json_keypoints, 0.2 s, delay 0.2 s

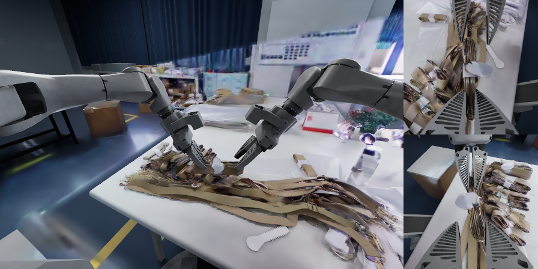R 255 -115 241, 8 54 -84, 99 -15 0, 58. L 276 15 208, -6 -51 -86, -100 8 2, 15. Base. Camera -239 24 608, 89 0 -46, -1 -100 -1
{"right": {"points": [245.1, -179.2, 341.4, 216.8, -108.8, 240.7, 293.4, -120.8, 240.6]}, "left": {"points": [283.6, 76.2, 310.7, 259.1, 16.6, 208.0, 293.8, 13.8, 207.2]}, "base": [0.0, 0.0, 0.000]}

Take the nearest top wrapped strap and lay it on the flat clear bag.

{"right": {"points": [244.2, -173.0, 338.5, 214.2, -103.6, 237.4, 291.5, -114.2, 237.3]}, "left": {"points": [276.8, 73.4, 311.9, 258.5, 13.0, 209.3, 278.3, 10.4, 209.3]}, "base": [-0.2, -0.2, -0.001]}
